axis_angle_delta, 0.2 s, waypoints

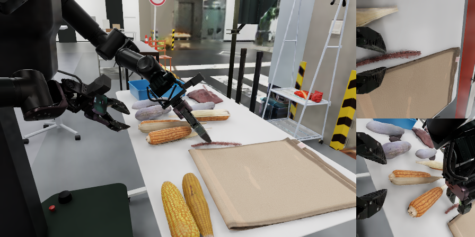R 244 -41 67, 75 30 -59, -11 -82 -56, 56. L 504 -188 24, 54 -42 -72, -31 -90 29, 32. Camera 189 -874 426, 26 88 -40, 96 -28 0

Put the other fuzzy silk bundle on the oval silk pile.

right position: 0.0 0.0 0.0; rotation: -0.24 -0.61 0.75 0.1; gripper: 5.6
left position: 0.1 -0.3 -0.9; rotation: 0.21 0.98 0.04 0.3; gripper: 3.2
